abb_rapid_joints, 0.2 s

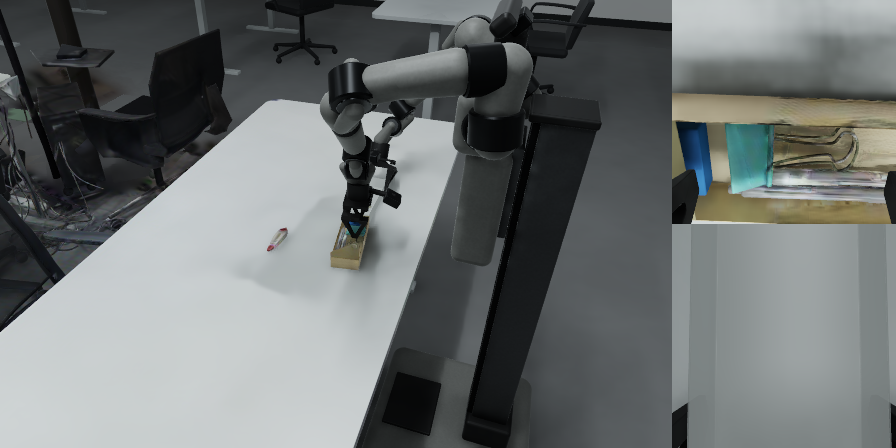R joints -43 73 -77 -90 13 -16 -41, 312 -284 20, 0 50 -87, 100 -1 0, 75. L joints -86 10 -114 -98 -10 5 -41, 286 -31 57, 0 -1 -100, -17 99 -1, 89. Camera -34 1058 870, 27 -77 -58, -95 -33 0
T_ROB_R: MoveAbsJ [-43.3,73.2,-77.3,-89.7,13.0,-15.7,-41.1], vmax, fine, tool0;
T_ROB_R: g_MoveTo 74.6;
T_ROB_L: MoveAbsJ [-85.9,10.2,-114.3,-98.0,-9.8,4.7,-41.5], vmax, fine, tool0;
T_ROB_L: g_MoveTo 88.6;

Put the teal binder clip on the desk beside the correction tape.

T_ROB_R: g_MoveTo 68.0;
T_ROB_L: MoveAbsJ [-85.7,10.1,-114.3,-98.0,-9.9,5.4,-41.6], vmax, fine, tool0;
T_ROB_L: g_MoveTo 89.7;
